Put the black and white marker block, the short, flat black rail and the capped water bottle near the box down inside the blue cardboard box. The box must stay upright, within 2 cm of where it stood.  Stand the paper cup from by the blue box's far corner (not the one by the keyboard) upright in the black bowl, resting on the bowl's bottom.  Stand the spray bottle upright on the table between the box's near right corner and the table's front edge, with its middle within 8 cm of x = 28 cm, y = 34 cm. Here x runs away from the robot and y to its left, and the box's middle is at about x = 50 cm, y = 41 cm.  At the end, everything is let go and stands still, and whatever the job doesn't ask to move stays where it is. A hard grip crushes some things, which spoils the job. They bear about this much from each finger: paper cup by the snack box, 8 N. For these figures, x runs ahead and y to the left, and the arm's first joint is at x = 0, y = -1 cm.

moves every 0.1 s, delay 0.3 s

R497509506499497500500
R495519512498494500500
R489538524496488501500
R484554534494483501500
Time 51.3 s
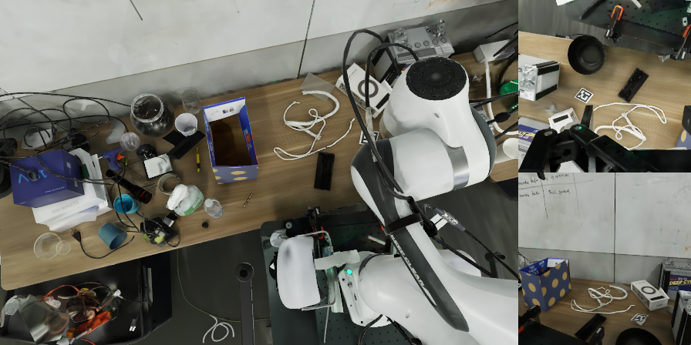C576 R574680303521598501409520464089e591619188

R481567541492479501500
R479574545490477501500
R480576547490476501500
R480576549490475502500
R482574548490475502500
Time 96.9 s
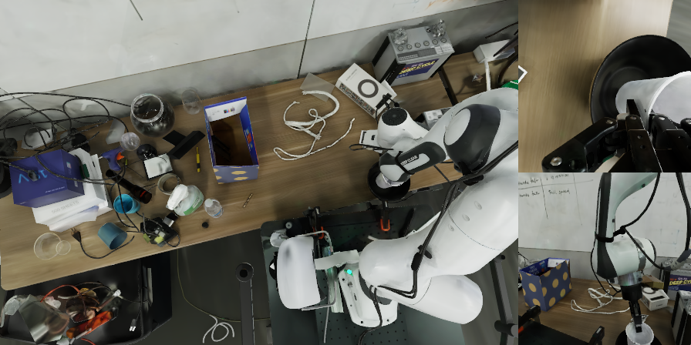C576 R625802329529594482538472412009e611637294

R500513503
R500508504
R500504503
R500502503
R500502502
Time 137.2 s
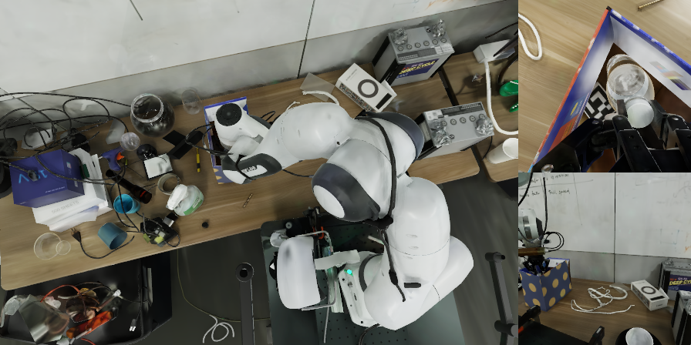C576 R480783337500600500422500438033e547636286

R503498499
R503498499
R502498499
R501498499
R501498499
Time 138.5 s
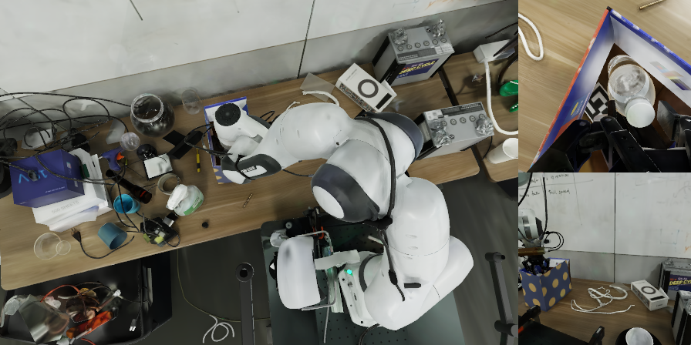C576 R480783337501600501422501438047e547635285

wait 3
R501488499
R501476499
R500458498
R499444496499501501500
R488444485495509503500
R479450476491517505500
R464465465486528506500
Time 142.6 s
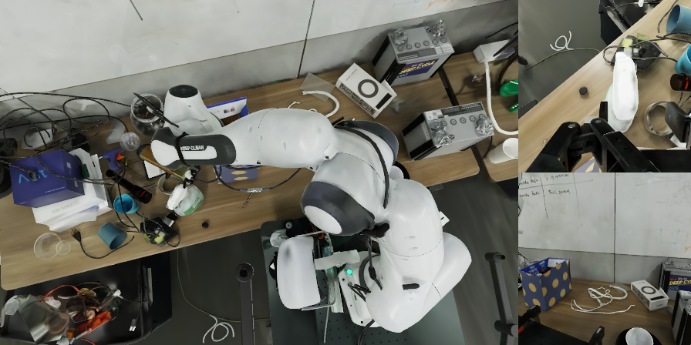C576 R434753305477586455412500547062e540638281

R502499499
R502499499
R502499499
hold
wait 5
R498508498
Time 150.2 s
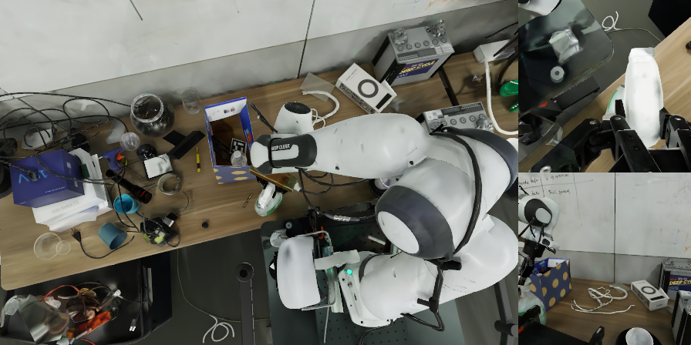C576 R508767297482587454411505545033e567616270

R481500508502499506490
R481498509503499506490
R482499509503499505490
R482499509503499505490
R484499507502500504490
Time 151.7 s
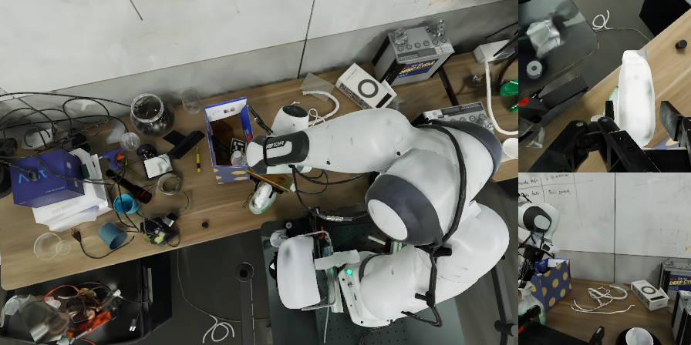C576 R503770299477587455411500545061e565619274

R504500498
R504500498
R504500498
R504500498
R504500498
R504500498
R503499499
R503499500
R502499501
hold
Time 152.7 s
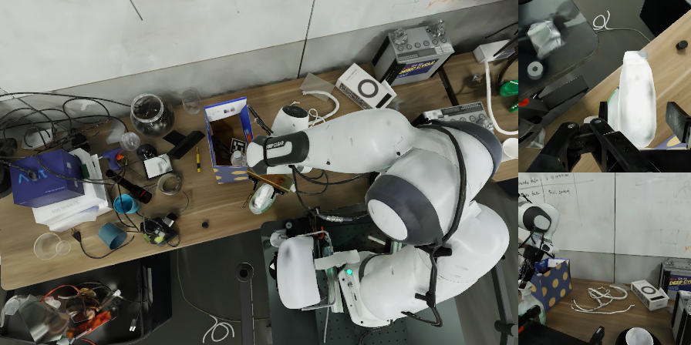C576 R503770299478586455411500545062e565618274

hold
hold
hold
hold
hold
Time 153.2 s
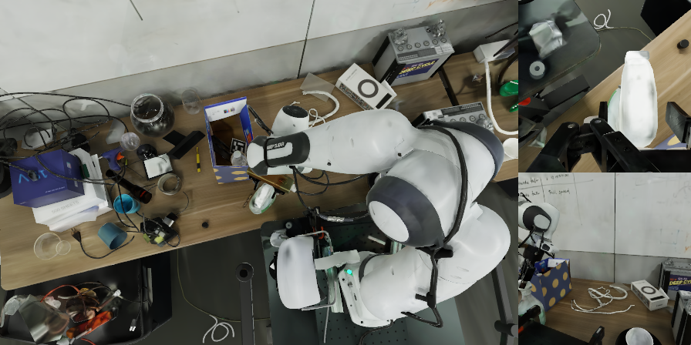C576 R504770299478587455411500545062e565618274

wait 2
R501489502500500500527
R503478505500500500527
R505460510500500500523
R506446514500500501513
R505435514
R504430511
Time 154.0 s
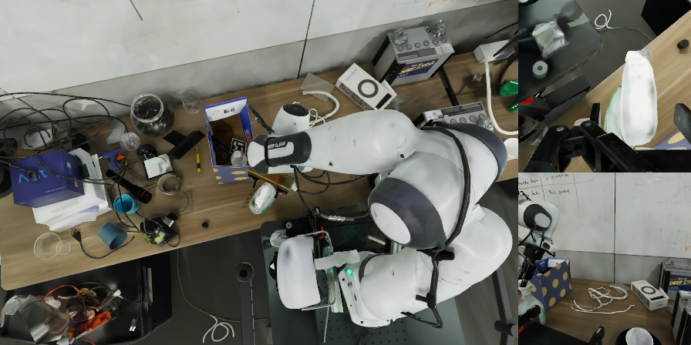C576 R505767300479587455410501545086e567616270

R502441507
R501454504
R500474502
R500489502
R500498502
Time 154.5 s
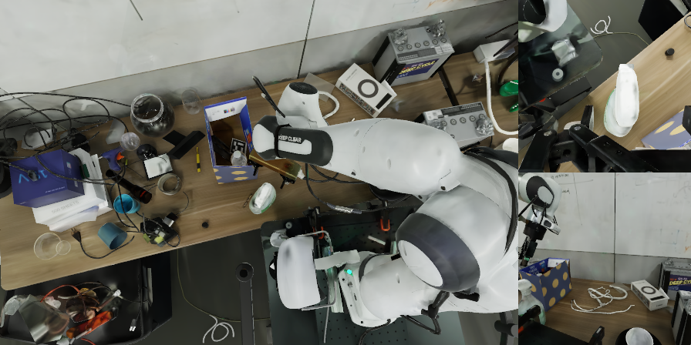C576 R506743303478587456410500545089e572609258

R500502502
R500502502
R499502502
R498502501
R497501501
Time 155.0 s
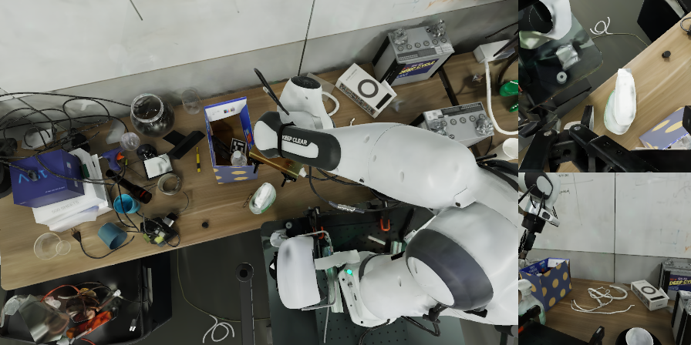C576 R507741303478587456411500545089e574608254

R497501501
R496500501
R497499502
R497499502
R498500502
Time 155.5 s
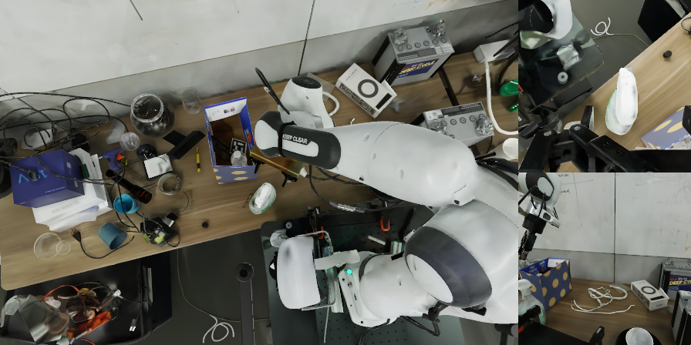C576 R507741303478587455411501545089e574608255

R500500501
hold
hold
hold
hold
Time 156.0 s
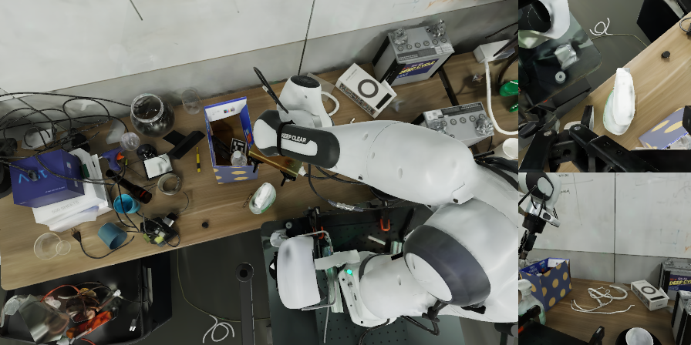C576 R506741304478587455411500545089e573608255

hold
hold
hold
hold
hold
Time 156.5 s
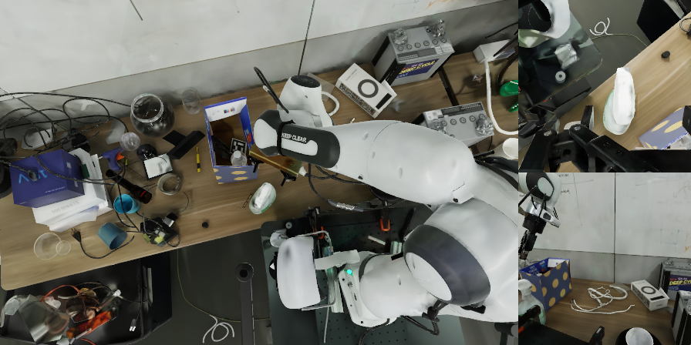C576 R506741304478587455411500545089e573608255

hold
hold
hold
hold
hold
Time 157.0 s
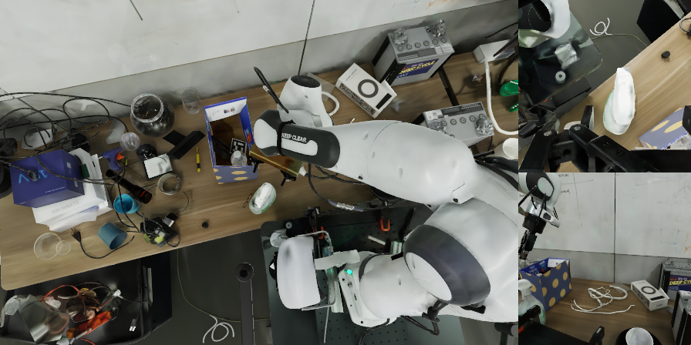C576 R506741304478587455411500545089e573608255

hold
hold
hold
hold
hold
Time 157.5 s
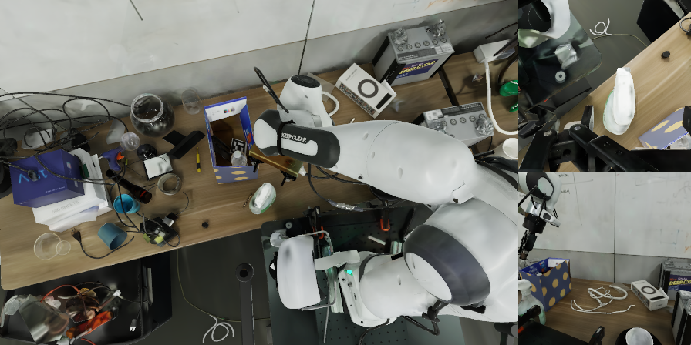C576 R506741304478587455411500545089e573608255

done
